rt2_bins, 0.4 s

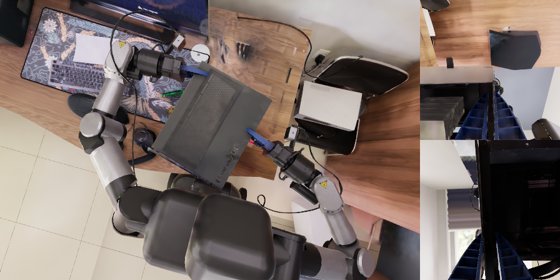R 313 -56 367, 39 92 -2, -2 -1 -100, 19. L 462 137 373, 4 -100 1, 0 1 100, 8. Camera 215 54 1076, 6 1 -100, 26 -96 0

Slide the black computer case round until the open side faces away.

0 133 128 129 128 128 128 255 131 132 127 129 129 131 255
